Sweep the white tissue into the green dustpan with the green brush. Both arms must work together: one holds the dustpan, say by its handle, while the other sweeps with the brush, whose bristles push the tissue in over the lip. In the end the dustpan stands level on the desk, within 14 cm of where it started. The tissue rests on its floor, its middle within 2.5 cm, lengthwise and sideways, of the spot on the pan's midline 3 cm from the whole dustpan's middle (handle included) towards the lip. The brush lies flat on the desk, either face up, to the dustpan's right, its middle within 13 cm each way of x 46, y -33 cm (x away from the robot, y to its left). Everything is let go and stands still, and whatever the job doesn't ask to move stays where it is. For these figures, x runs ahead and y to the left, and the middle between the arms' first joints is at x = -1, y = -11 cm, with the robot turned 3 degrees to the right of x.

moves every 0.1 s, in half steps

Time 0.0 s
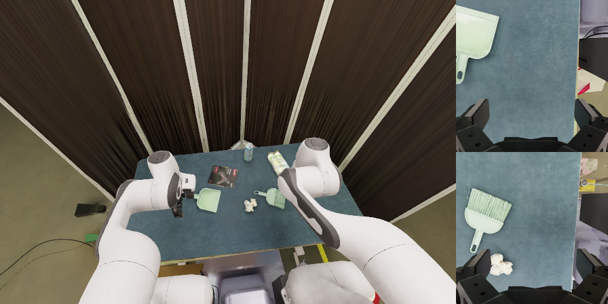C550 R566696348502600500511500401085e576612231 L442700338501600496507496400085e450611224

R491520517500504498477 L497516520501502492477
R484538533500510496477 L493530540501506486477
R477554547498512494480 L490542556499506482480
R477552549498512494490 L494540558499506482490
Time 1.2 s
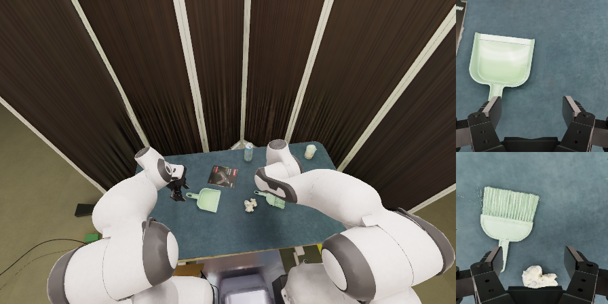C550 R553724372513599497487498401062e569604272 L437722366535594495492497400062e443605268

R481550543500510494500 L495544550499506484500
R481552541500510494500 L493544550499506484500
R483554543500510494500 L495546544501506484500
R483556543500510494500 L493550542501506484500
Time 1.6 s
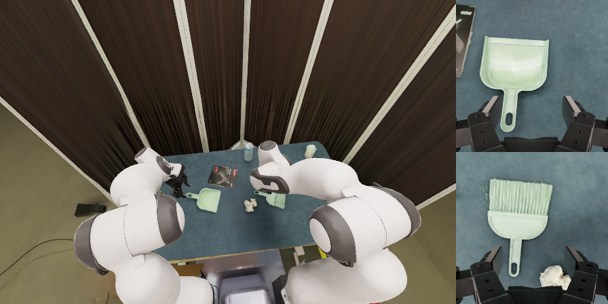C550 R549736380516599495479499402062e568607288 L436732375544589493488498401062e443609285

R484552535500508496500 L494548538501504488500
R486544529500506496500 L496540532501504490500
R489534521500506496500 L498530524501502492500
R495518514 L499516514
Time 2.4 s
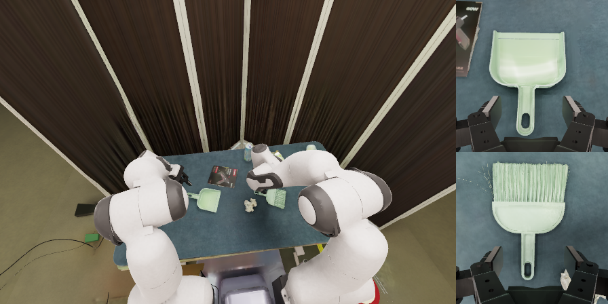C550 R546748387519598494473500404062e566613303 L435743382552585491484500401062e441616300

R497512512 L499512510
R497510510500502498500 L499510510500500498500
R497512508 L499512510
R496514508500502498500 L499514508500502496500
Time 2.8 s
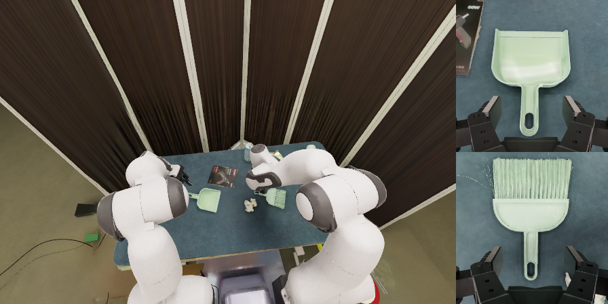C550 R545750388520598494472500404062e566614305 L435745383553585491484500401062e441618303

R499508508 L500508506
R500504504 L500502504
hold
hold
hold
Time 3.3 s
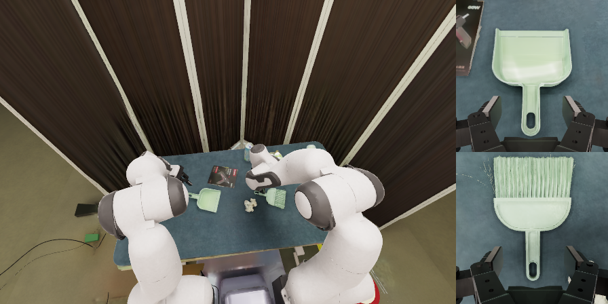C550 R545751389520598494472500404062e566615307 L435746384553584491483500401062e440620305

R498518502500500500478 L502518502497500486484
R496540502500500500478 L502534502494500474484
R494556502500500500481 L498548504494500466488
R494552502500500500491 L498542506496502470500
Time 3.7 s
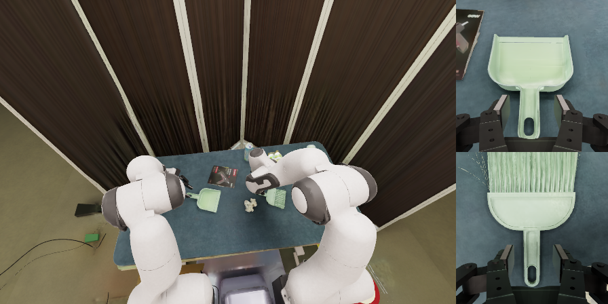C550 R544759388520598494472499404040e565618311 L435753383568572488483500401046e435626312

R498526504 L504516504497502482500
R498522502 L502516504497502484500
R498524502 L504518502497500482500
R496532500 L498528502497500480500
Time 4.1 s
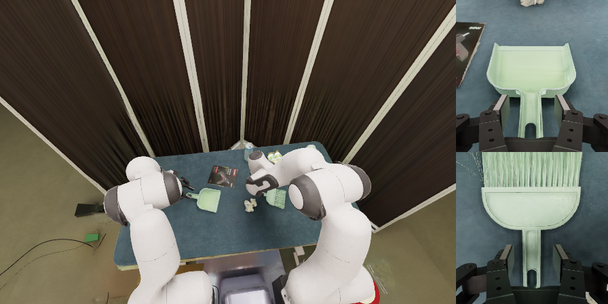C550 R544764388520598494472499404040e565620315 L436757384577562486482500402046e431633317

R498520502 L496520502499500490500
R500510504 L502506504498500496500
R500510502 L504506502
R498516500 L500516500498500498500
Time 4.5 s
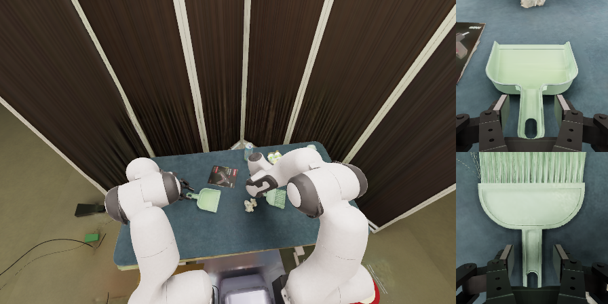C550 R544767388520598494472500404040e564622317 L436760384579559486482500402046e428637320

R498518502 L498518500500500496500
R500514502 L498516502
R500510502 L500510500
R500508500500498500460 L502506502500500500460
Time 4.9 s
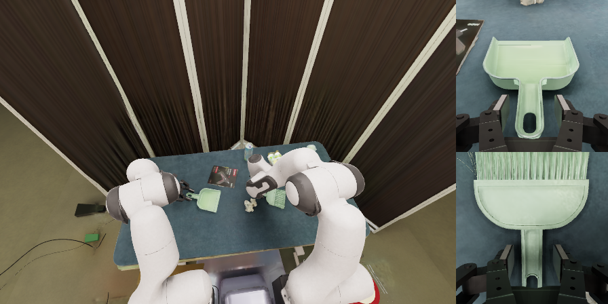C550 R544769389520598494472500404039e564623318 L436762384581558486482500402045e427639321

R498504502500498500460 L502504502500500500460
R500502502500500500463 L498504502500500500460
R500500502500500500472 L498502500500500500466
R500502500500500500479 L498500500500500500472
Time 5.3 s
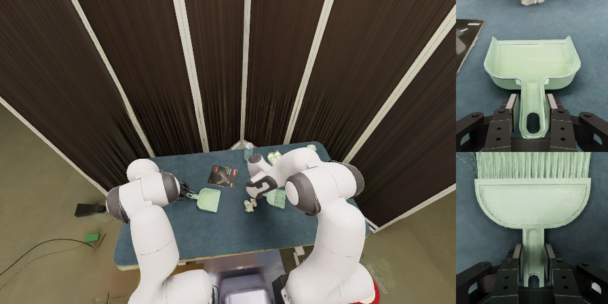C550 R544769389520598494472500404021e564623319 L436763384581557486482500402028e427640321

R498502500500500500479 L500500500500500500472
R500502500500500500479 L500500500500500500472
hold
R500474500
R500448500
R500424500502500506490
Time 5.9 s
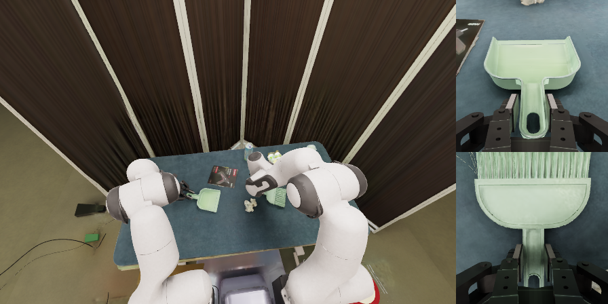C550 R543763390520598495472500404021e564621315 L436763384581557486482500402028e427640321

R500424500501500510490
R504434504503498520490
R501436512504496528490
R499434514508496537490
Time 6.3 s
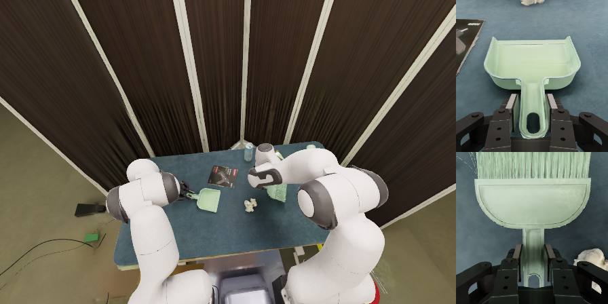C550 R543749392504600498474499403021e568614306 L436763384581557486482500402028e427640321

R499438514508496537490
R497442514508496537490
R497442516506496536490
R497464508505498522490
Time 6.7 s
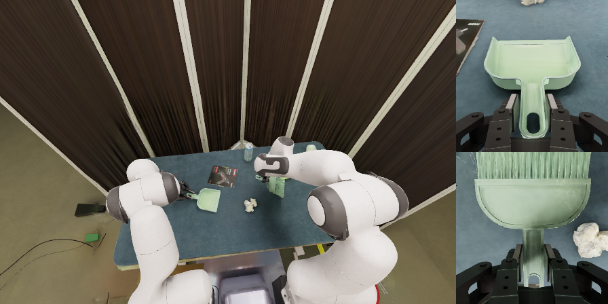C550 R543737396480598503476499403021e571610298 L436763384581557486482500402028e427640321

R498488498501498508490
R492504496
hold
hold
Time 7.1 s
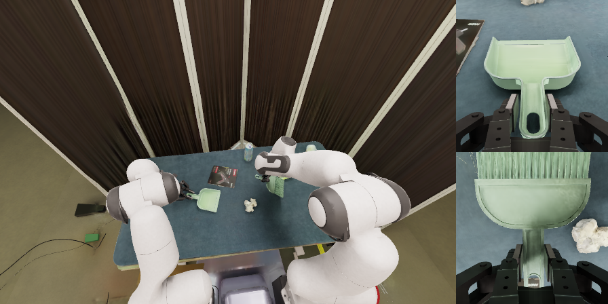C550 R543737396478598504477499403021e572610297 L436763384581557486482500402028e427640321

hold
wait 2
R497490478503500516490 L500496498500498504490
R495482460506498530490 L500492498501496508490
R497476446510496539490 L500494498501496510490
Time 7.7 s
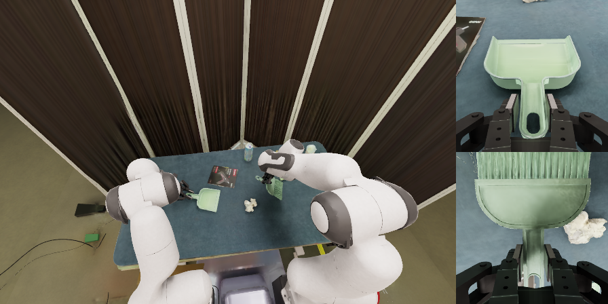C550 R542735391465594506478498403021e571608293 L435762384579560487484500401028e428638321

R493476449510496539490 L502498496500498506490
R489478453509496541490 L500504498
R493478453510496539490 L498504498500500502490
R497478452508498537490
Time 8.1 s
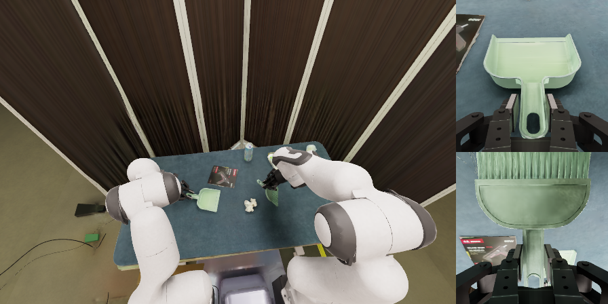C550 R541730381441580510481498402021e571606284 L436762384578561487484500401028e429637320

R493478451508498537490
R495484454510498539490
R497488456510498539490 L500500498500500504490
R501498460510498537490
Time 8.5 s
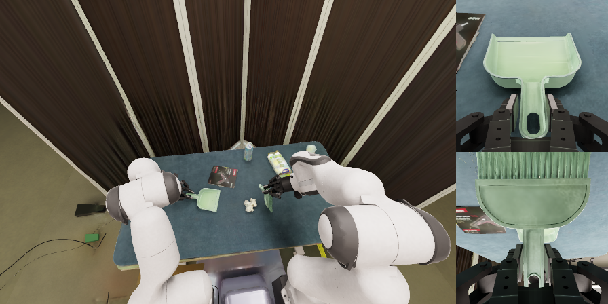C550 R540727371421560512484499401021e573605281 L435762384577562488484500401028e429637320

R498506464510498537490
R499534480508500535490
R502558494506500530490
R477548509503500516490
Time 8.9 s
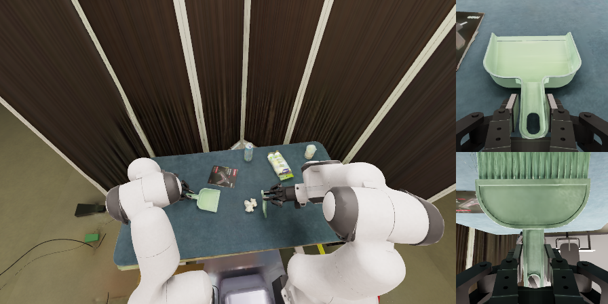C550 R540733366410542514484500401021e579608291 L435762384577563488484500401028e429636319

R449520515502500506490 L500500502502500502490
R429494516
R429498512
R437506510
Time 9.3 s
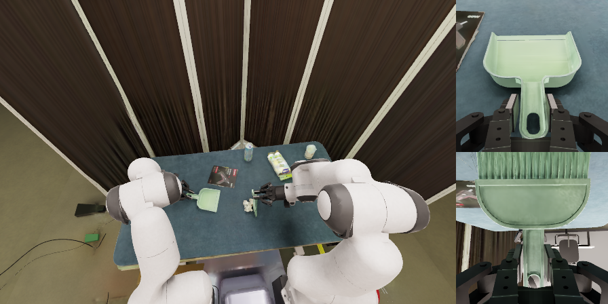C550 R526735369409539514485500401021e577610296 L435762384576563488484500401028e430636319

R435504512
R429502516
R431502516 L500500500500500502490
R435504514
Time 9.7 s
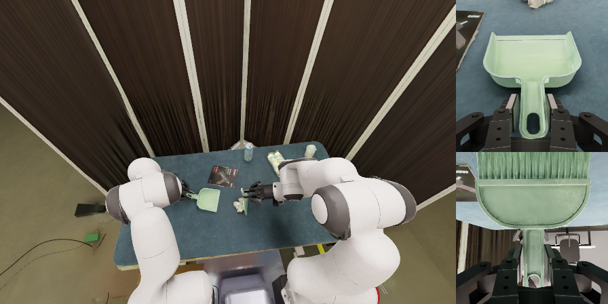C550 R512735371409539514485500401021e573610298 L435762384576564488484500401028e430636319

R435504514
R431504514
R431504514 L498500500500500502490
R437504512
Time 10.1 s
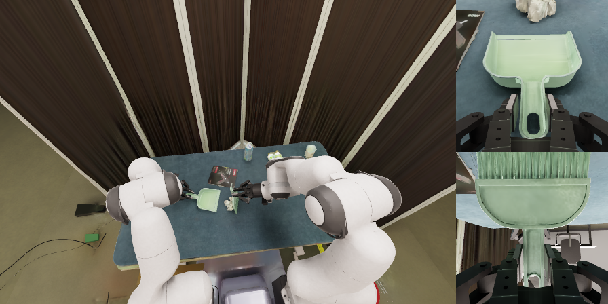C550 R498735373409539514485500401021e570612301 L435762384576564488484500401028e430636319

R449504513
R461502512
R480504507
R482504505
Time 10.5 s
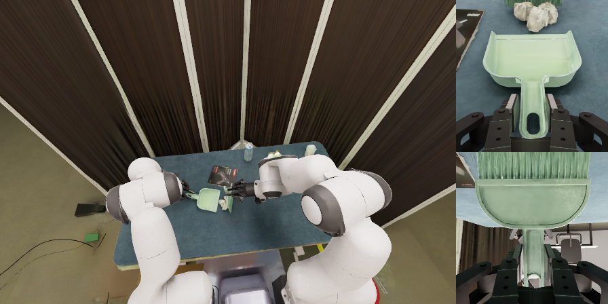C550 R491735375409539514485500401021e568613303 L435762384575564488484500401028e430635319

R480504505
R476502504
R482504503
R488504503
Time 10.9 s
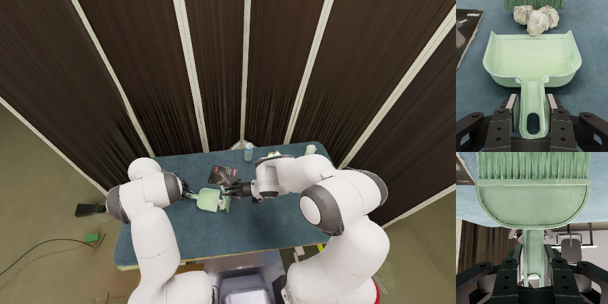C550 R487735375409539514485500401021e567613304 L435762384575565488484500401028e430635319

R486504505
R484504505
R484504503
R492504501
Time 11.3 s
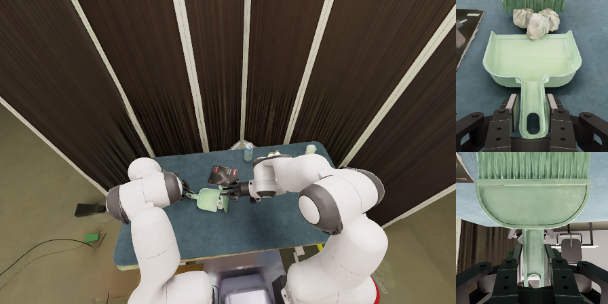C550 R484735376409539514485500401021e566614305 L435762384575565488484500401028e430635319

R498504502
hold
hold
hold
hold
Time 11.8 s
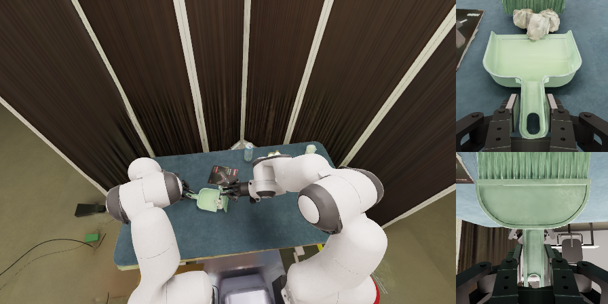C550 R484735376409539514484500401021e566614305 L435762384575565488484500401028e430635319

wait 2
R496498502 L499500492500500502490
R492498501 L499500486
R466494506 L499500486
R441494508 L499502490502500502490
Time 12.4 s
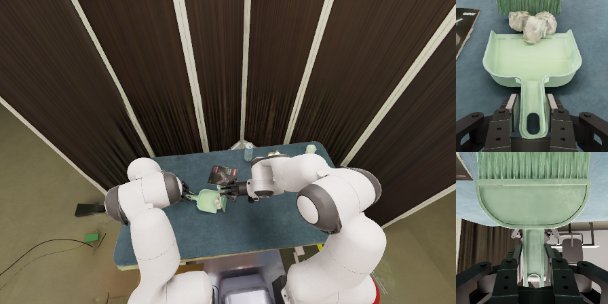C550 R480734377409539514484500401021e565615306 L435762382575565488484500401028e430634318

R453496507 L498502496
R466498506
R473496508
R459494507
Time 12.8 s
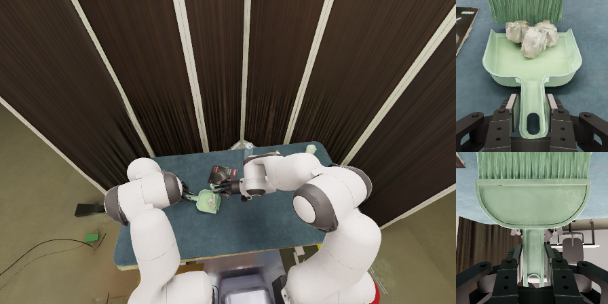C550 R471733378409539514484500401021e563616308 L435762381574566488484500401028e431633317

R468498504
R480498503
R486498505
R482500503
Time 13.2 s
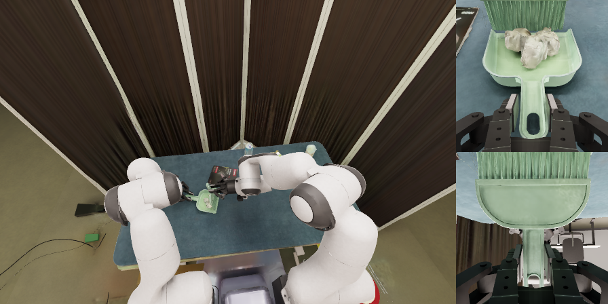C550 R467733379409539514484500401021e561617309 L435762381574566488484500401028e431633318

R482500503
R486498503
R486498503
R486498503
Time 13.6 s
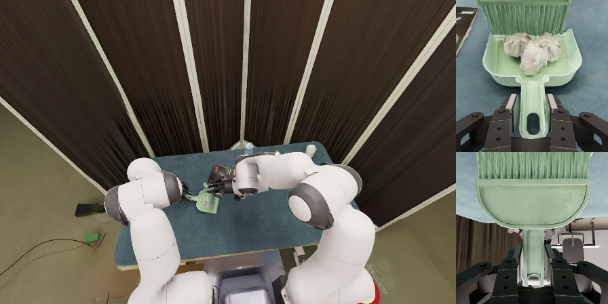C550 R464733379409539514484500401021e560618310 L435762381574566488484500401028e431633318

R488498501
R494498502
hold
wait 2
R526492496
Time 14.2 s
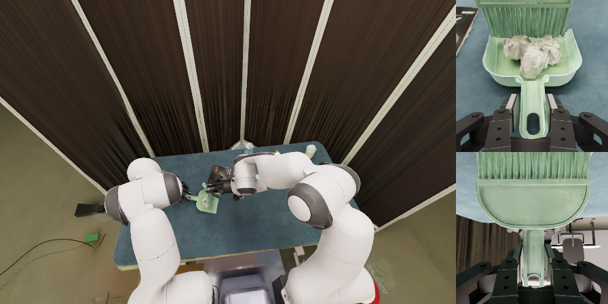C550 R462733380409540514484500401021e560618311 L435762381574566488484500401028e431633318

R553482491498500496490
R575474487497500482490
R571470484494498470490
R555484489492498461490
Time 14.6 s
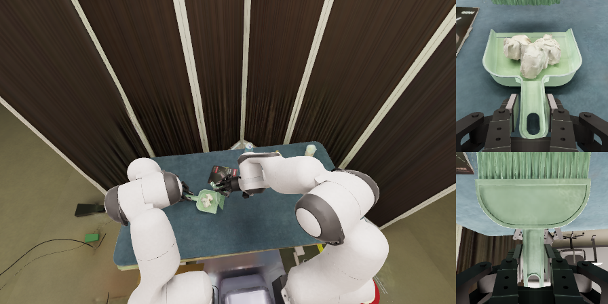C550 R476728378417553514484500401021e562612300 L435762381574566488484500401028e431633318

R549502493492498461490
R548522499492500461490
R548526501492500461490
R544528505493500459490
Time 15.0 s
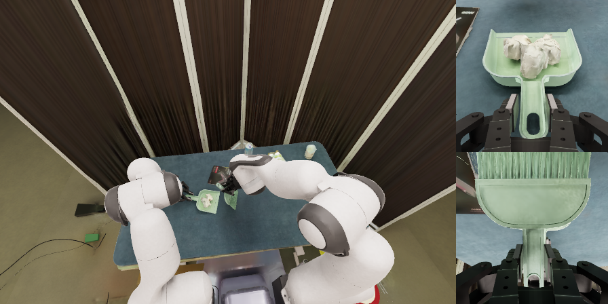C550 R486732379435575511484500401021e561610295 L435762381574566488484500401028e431633318

R542530503493498459490
R542536505493498459490
R544538507493500459490
R544538509493500459490
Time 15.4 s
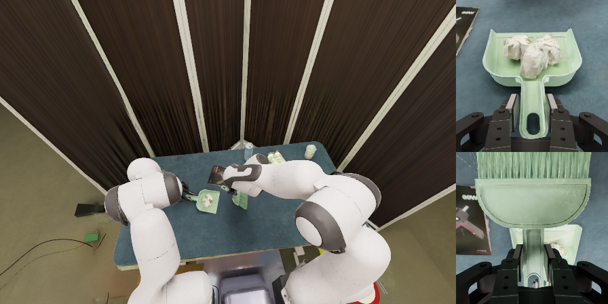C550 R493738380455589507485500401021e560611296 L435762381574566488484500401028e431633318

R542536509493500459490
R542536509493500459490
R543538511495500460490
R544542509495502460490
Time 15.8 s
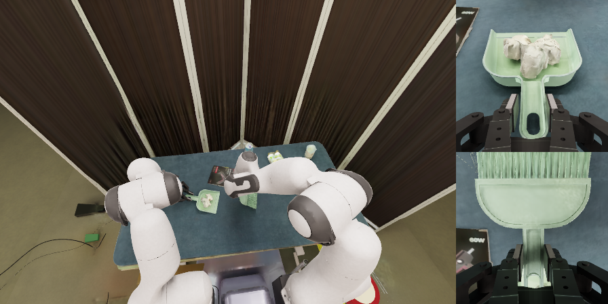C550 R503747381485599502485500401021e557613301 L435762381574566488484500401028e431633318

R546544509495502460490
R546548507495500460490
R544550509494500464490
R528532506497500478490
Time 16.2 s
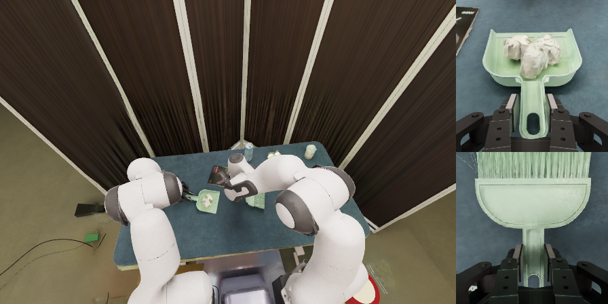C550 R511757382510599498485499401021e552618307 L435762381574566488484500401028e431633318

R520528503499500488490
R522526497499500490490
R524536496499500488490
R516528499499500492490
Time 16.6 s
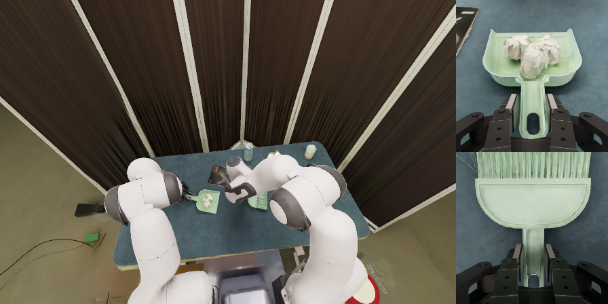C550 R514763382517598497485499401021e549621311 L435762381574566488484500401028e431633318

R510518501500500494490
R510514501
R508516501
R504516500
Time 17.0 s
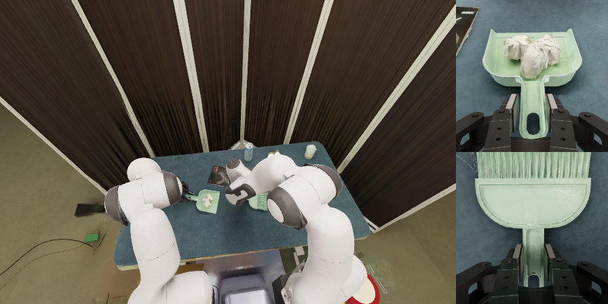C550 R515767382519598497485500401021e548623313 L435762381574566488484500401028e431633318

R506514500500500496490
R506514500
R506514500
R506506502
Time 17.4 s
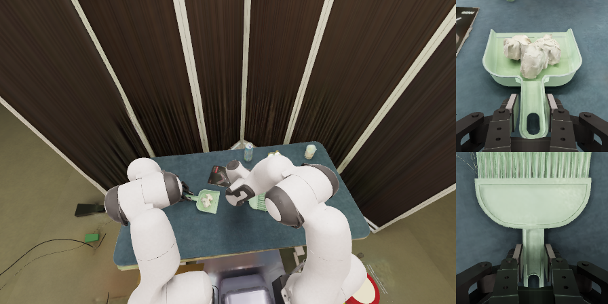C550 R516769382520598497485500401021e547624314 L435762381574566488484500401028e431633318

R506502500
R504502498
R504502498
R504502498
R504502498
R504502498
hold
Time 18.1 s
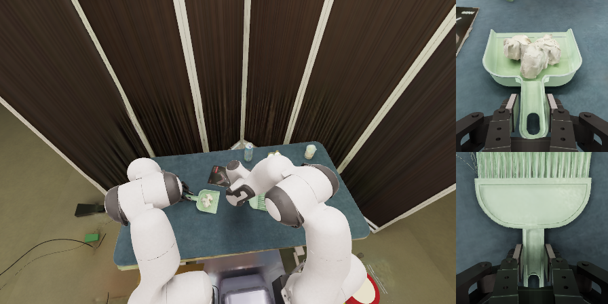C550 R516769382520598497485500401021e547624314 L435762381574566488484500401028e431633318

hold
R502500500500500500540 L500502500500500502540
R500500500500500500540 L500504500500500502540
R500500500500500500540 L500500500500500502540
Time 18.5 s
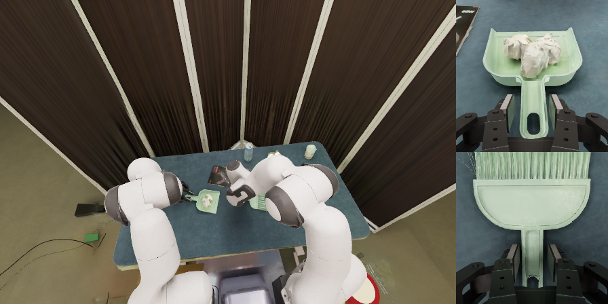C550 R517770381520598497485500401035e547624314 L435762381574566488484500401041e431633317

R498496502500500500540 L502496500500500500540
R498478502500500500540 L500478500500500502540
R498458502500500500537 L500462498500500502531
R498436500498500500528 L500440496499500508522
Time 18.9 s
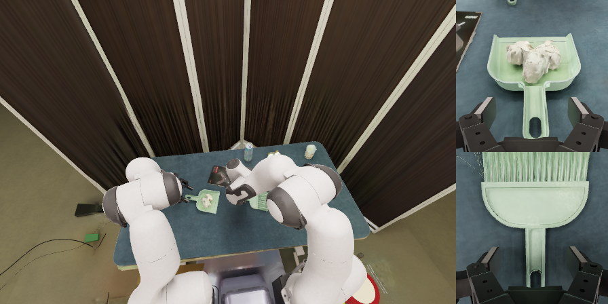C550 R516764382521598497485500401071e548622311 L435757382573567489484500401077e432630315

R500430496498500500518 L500434496501500512513
R500430496498500500509 L502432498503500518500
R500430496 L502434496503500520500
R498430496 L500436494503500522500
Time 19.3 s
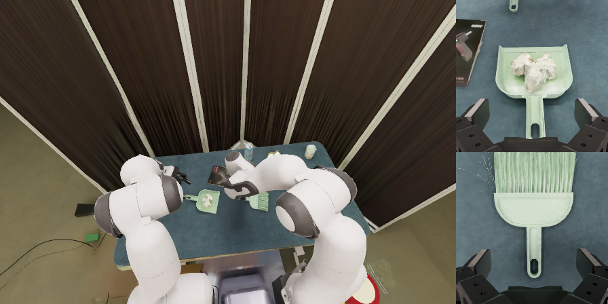C550 R516750382521598497485500401085e552616304 L435743382564576490484500401085e436620305

R500430498 L498434496503500522500
R500460498 L498464496501498514500
R500488498 L500492496
R498506498 L498514496
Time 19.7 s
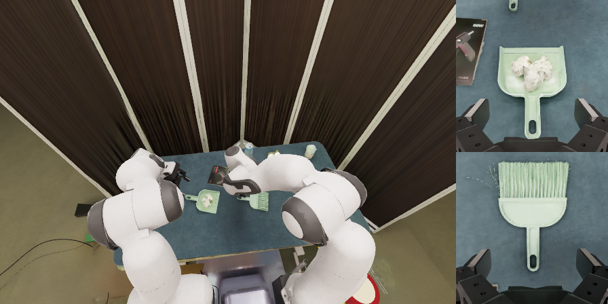C550 R517743382521598496485500401085e554614300 L434736381558581491485500401085e439615298

L500506502
R498494500 L502498504
hold
hold
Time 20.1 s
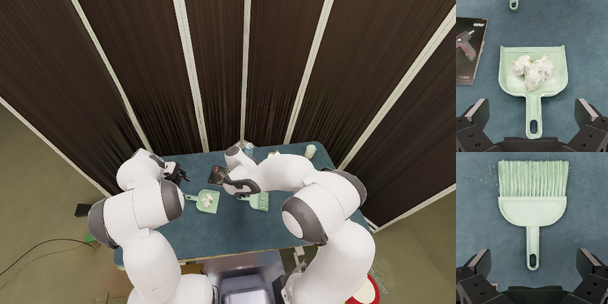C550 R516743382521598496485500401085e554614300 L435736381558581491485500401085e439615298

hold
hold
hold
hold
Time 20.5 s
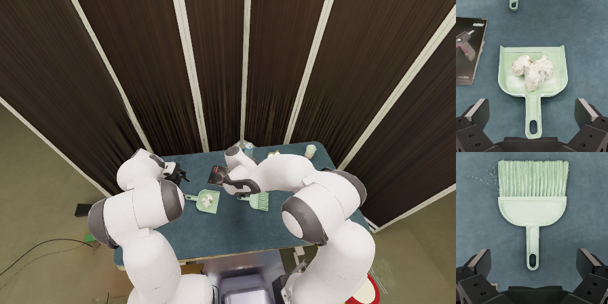C550 R516743382521598496485500401085e554614300 L435736381558581491485500401085e439615298

hold
hold
hold
hold
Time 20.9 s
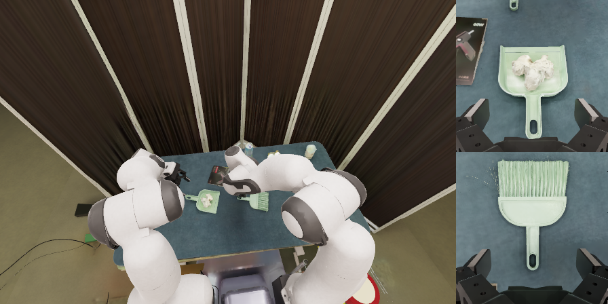C550 R516743382521598496485500401085e554614300 L435736381558581491485500401085e439615298

hold
hold
hold
hold
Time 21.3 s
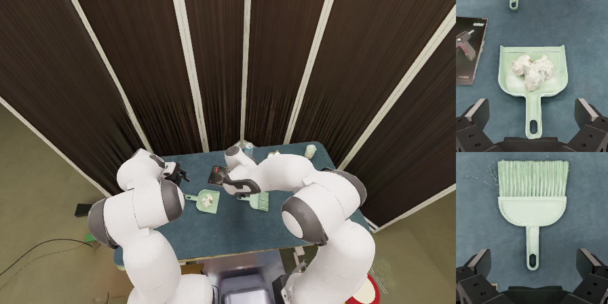C550 R516743382521598496485500401085e554614300 L435736381558581491485500401085e439615298

done
